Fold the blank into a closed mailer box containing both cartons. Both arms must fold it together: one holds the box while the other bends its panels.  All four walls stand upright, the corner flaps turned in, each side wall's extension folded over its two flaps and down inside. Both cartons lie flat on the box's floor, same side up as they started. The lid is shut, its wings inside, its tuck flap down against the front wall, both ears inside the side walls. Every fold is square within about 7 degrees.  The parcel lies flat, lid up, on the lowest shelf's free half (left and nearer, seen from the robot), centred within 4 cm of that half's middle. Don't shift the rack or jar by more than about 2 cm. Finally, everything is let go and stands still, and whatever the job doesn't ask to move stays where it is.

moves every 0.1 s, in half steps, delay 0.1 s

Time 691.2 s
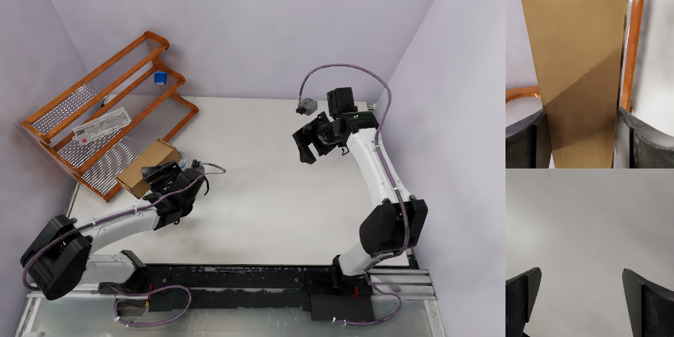C559 R555693379463584540573500568080 L432706364451529582529594484050

L469530501489494512490
L468534499487494513490
L467532498486494512490
L473532499486496512490
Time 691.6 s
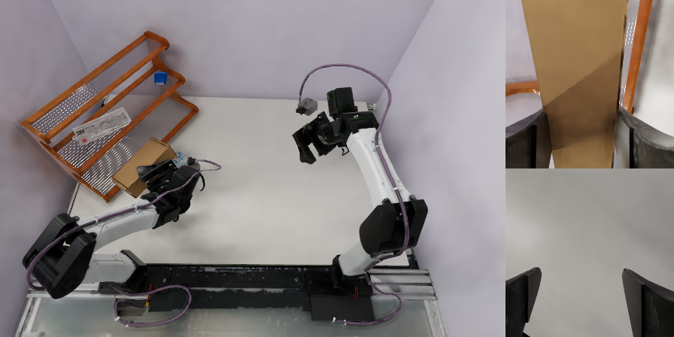C559 R555693379463584540573500568080 L429707366448528581530595487050

L473532499486496512490
L473534499486496512490
L476534497485498510490
L482530495485500510490
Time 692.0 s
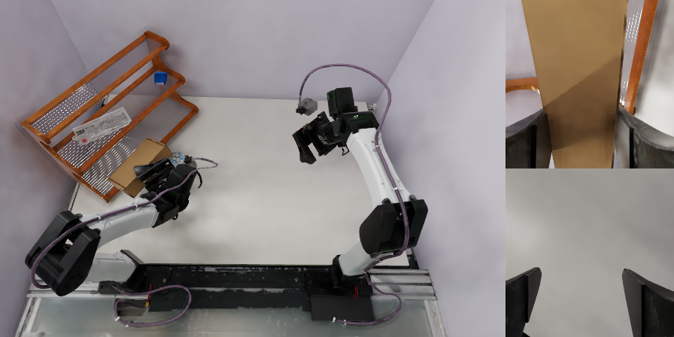C559 R555693379463584540573500568080 L426708366445527579530595488050

L488526493485502510490
L490526492485502510490
L490528492483502511490
L490528492483502511490
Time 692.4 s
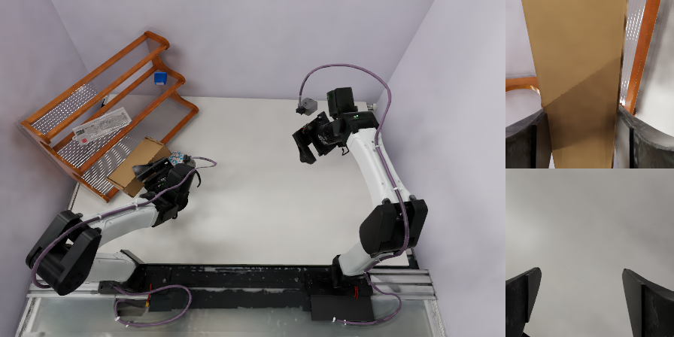C559 R555693379463584540573500568080 L425708367444527579530595489050

L490526492485502510490
L493516493490502507490
L495506496495500503490
hold
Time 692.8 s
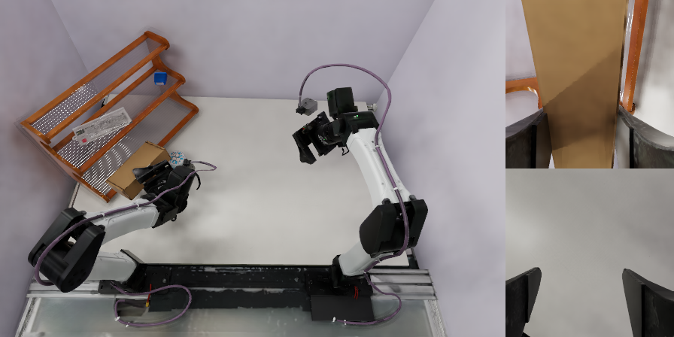C559 R555693379463584540573500568080 L424711366444529578526595483050

hold
hold
hold
hold
